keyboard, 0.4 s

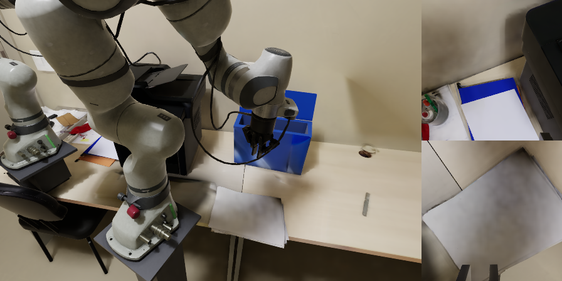R 160 500 624, -1 100 9, 70 7 -71, 18. L -613 252 1154, 24 88 40, 84 2 -54, 88. Camera 841, 0 58 81, 100 0 0

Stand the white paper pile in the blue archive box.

R> a6 f7 s45 i2 e15 j5
